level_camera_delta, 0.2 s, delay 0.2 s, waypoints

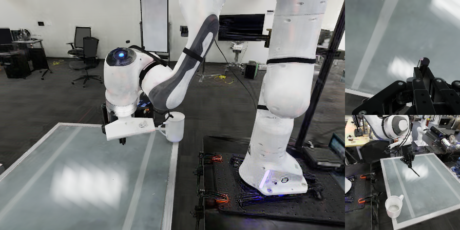R -175 430 616, -16 93 33, -93 -3 -38, 10. Camera 580, 0 47 88, 100 -1 0

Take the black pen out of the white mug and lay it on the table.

R440562465507502500490
